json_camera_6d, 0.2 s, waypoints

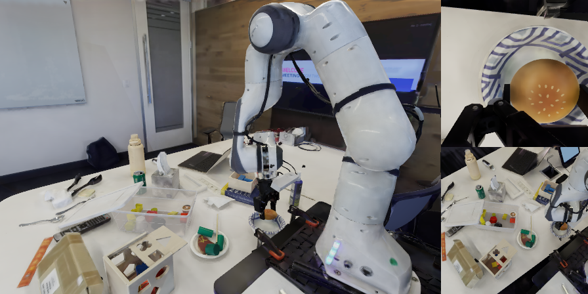R 195 275 900, 11 97 22, -73 23 -65, 73. Camera 650, 3 -94 -33
{"arm": {"position": [0.195, 0.275, 0.900], "rotation": [0.677, 0.085, -0.731, -0.727, 0.227, -0.648], "gripper": 0.073}}

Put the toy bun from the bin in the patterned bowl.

{"arm": {"position": [0.194, 0.295, 0.908], "rotation": [0.684, 0.089, -0.724, -0.723, 0.214, -0.657], "gripper": 0.033}}
